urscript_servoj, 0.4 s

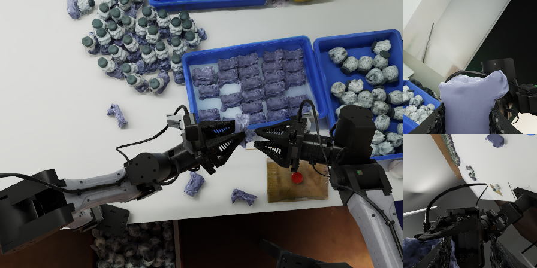R joints 19 81 56 -15 -67 87, 267 -55 244, -1 97 -26, -59 -21 -78, 35. L joints -50 85 26 78 1 -34, 259 -2 295, 60 -73 33, -75 -38 54, 32. Camera 97 30 952, 20 5 -98, 26 -97 0
servoj([0.3239, 1.4224, 0.9712, -0.2654, -1.1718, 1.5236]) # right
rq_move(161) # right
servoj([-0.8704, 1.4761, 0.4608, 1.3533, 0.0097, -0.5992]) # left
rq_move(167) # left

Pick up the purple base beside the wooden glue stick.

servoj([0.3179, 1.3886, 0.9973, -0.2715, -1.2120, 1.5098]) # right
rq_move(160) # right
servoj([-0.8601, 1.4919, 0.4483, 1.3156, -0.0454, -0.5977]) # left
rq_move(196) # left
